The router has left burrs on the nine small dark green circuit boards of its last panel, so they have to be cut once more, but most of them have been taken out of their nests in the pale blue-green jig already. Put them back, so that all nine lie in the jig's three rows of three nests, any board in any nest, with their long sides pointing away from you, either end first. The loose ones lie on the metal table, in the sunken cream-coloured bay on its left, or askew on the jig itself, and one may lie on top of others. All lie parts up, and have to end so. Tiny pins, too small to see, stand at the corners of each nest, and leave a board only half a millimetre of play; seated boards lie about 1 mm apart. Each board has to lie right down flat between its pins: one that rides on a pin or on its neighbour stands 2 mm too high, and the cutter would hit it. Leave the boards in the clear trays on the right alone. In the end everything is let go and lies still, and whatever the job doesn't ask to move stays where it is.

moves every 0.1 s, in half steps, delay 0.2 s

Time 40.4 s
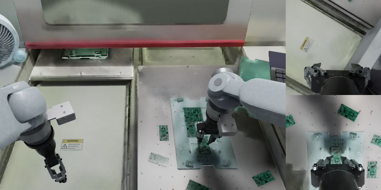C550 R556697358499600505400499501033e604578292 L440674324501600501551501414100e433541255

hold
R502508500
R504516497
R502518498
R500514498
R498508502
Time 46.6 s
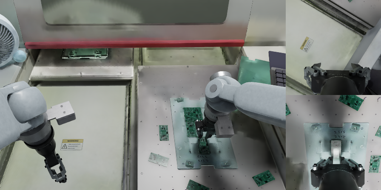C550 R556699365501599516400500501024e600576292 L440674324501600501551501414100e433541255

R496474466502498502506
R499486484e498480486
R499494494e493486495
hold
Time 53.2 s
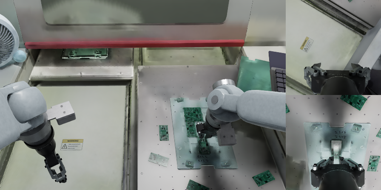C550 R556698365499597524400500494020e598570290 L440674324501600501551501414100e433541255

R491478552502442502507e486506513
R489488555502442502500e469504519
R501490555502442498500
R499496555500444500500
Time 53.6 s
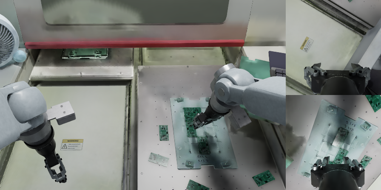C550 R553692375487597523411499454045e599572291 L440674324501600501551501414100e433541255

R493500556500442502500e439518535
R493504558502442502500e427524539
R508506560504442497500
R508510547502458498500
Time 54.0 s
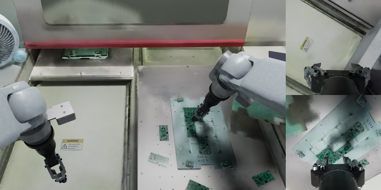C550 R550692383478596516436498423046e592575296 L440674324501600501551501414100e433541255

R504512534502472500500
R501508518502488500500
R503504508
hold
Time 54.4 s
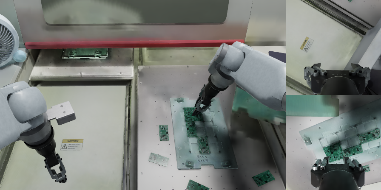C550 R550693391474596509464499407046e583584302 L440674324501600501551501414100e433541255

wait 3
R500512498
R499524496
R497530492
R497528494
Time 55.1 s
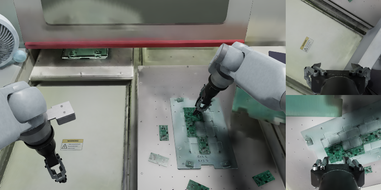C550 R551695392475596510465500406046e582585303 L440674324501600501551501414100e433541255

R496520499
R496514499
R496504501e514510500
R498504498e514508500
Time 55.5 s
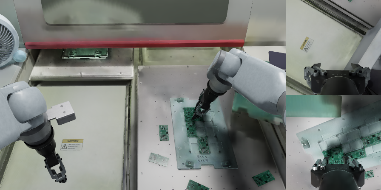C550 R551700391475597509465500406046e583587304 L440674324501600501551501414100e433541255

R497504496500500502478
R498502498500500500478
R497504496498500500484
R500504498498500500492
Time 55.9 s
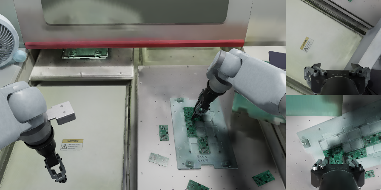C550 R551700392475596510465501406037e584588304 L440674324501600501551501414100e433541255

R500504498500500500492
R500504498500500500492
R499502496
R499502496
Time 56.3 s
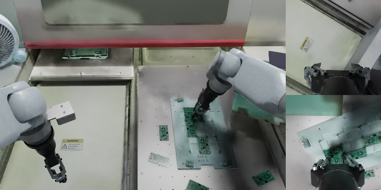C550 R551700392475596510465500406033e584588304 L440674324501600501551501414100e433541255

R499504496
R499502496
R499502496
R499502496
R499502496
R499502496
R501492494498504500490
R504480489498508500490
R511468470500528498490
R519460454499548496490
